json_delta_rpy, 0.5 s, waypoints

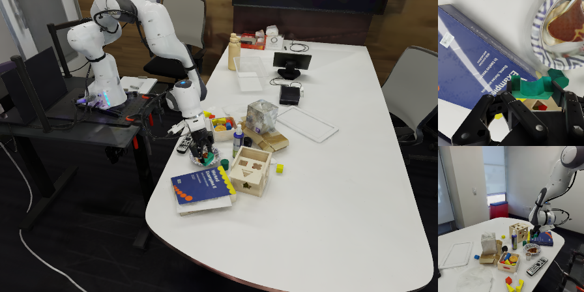R 545 -273 106, 26 -14 -95, 39 92 -2, 62. Camera 752 -1228 955, -12 77 -63, 99 16 0

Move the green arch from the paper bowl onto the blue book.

{"arm": {"position": {"x": 3.9, "y": -69.0, "z": -23.3}, "rotation": {"roll": -8.2, "pitch": -14.0, "yaw": -0.2}, "grip": 0.26}}
